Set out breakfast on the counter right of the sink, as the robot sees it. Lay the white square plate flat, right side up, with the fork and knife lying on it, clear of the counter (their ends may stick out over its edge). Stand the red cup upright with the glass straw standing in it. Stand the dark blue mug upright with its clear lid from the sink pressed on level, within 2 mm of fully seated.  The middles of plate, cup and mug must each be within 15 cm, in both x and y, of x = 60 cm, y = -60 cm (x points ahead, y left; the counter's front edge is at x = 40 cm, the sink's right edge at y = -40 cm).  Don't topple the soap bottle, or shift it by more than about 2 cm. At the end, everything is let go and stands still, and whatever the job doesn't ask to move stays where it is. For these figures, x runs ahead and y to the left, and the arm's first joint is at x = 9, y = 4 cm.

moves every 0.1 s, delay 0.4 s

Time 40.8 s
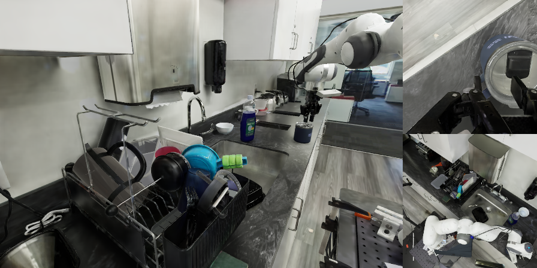C520 R648583521500600499407500463046e629489406

R503506492502503499500
R502508494502503499500
R500511494502503499500
R500517494502503499500
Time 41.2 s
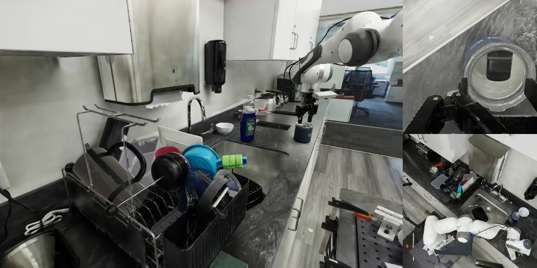C520 R643585518500600498408499462071e627488405

R500517494502503499500
R500517493501503499500
R500517493
R500516493
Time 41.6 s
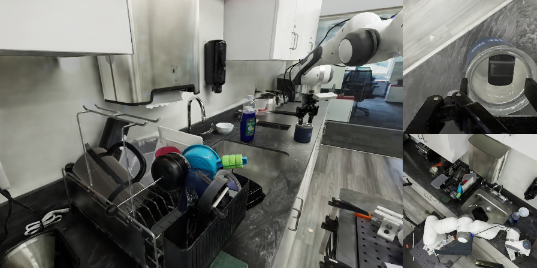C520 R643586518500600498407499462071e627488405

R500511494
R500510495
R500510495
R500510495
